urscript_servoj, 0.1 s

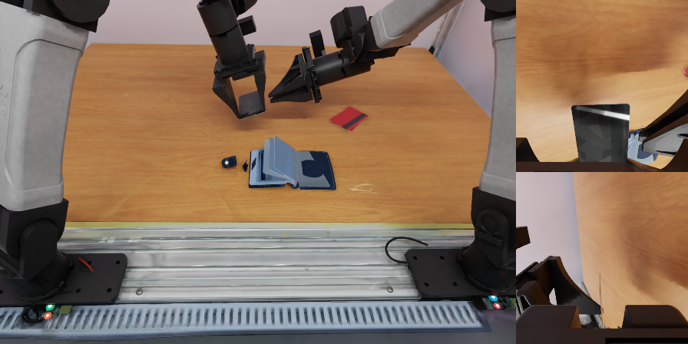R joints 17 120 70 0 -62 46, 346 -25 88, 3 93 -36, -4 -36 -93, 9. L joints -32 124 103 -60 17 -31, 317 26 81, -3 -33 -94, -2 -94 33, 51. Camera -196 31 425, 70 -3 -71, -3 -100 2
servoj([0.3020, 2.0927, 1.2200, 0.0068, -1.0780, 0.7985]) # right
rq_move(223) # right
servoj([-0.5517, 2.1663, 1.8036, -1.0536, 0.3048, -0.5446]) # left
rq_move(78) # left

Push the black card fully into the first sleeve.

servoj([0.3072, 2.1006, 1.2253, 0.0209, -1.0759, 0.8076]) # right
rq_move(222) # right
rq_move(91) # left
